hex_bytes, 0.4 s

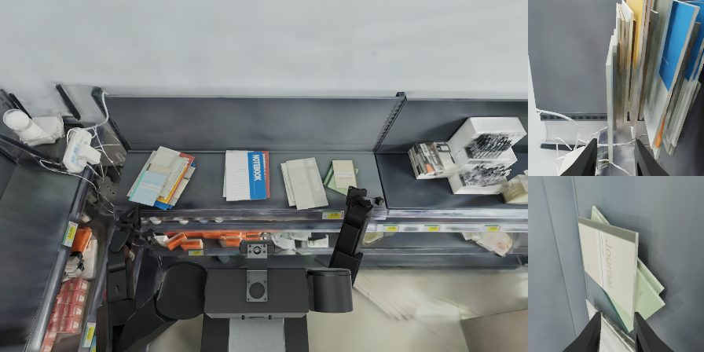R 402 1174 610, -3 56 83, -2 83 -56, 25. L -478 1147 502, 17 1 98, -3 100 -1, 29. Camera 1238, 2 87 50, 100 -3 0

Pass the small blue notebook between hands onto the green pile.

80E8047FF7F77FC7FCBCE8427D89727FF7F8804B2C
